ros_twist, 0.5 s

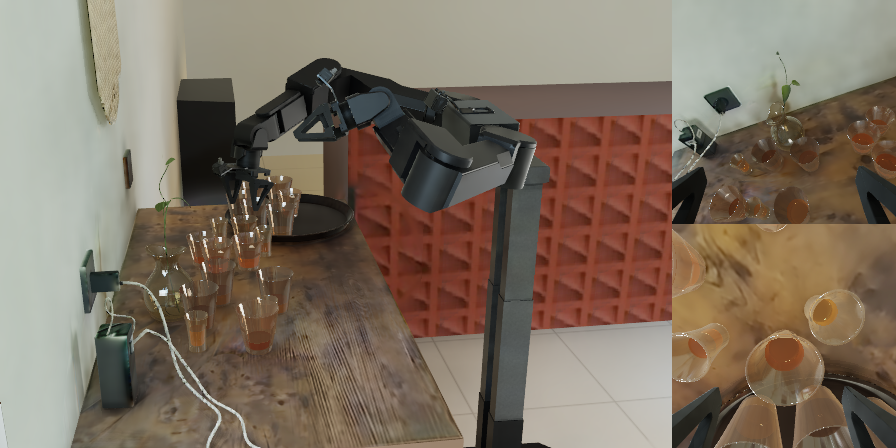R 552 -87 114, 13 12 -98, 69 -73 0, 81. L 424 225 358, 93 1 -36, -11 -95 -30, 99. Camera 506 1788 737, -9 -94 -34, -100 10 0

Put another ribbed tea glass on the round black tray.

right_twist: {linear: {x: 0.001, y: 0.000, z: -0.012}, angular: {x: 0.00, y: 0.00, z: 0.00}}
right_gripper: {position: 0.083}
left_twist: {linear: {x: 0.000, y: 0.000, z: 0.000}, angular: {x: 0.00, y: 0.00, z: 0.00}}
left_gripper: {position: 0.099}
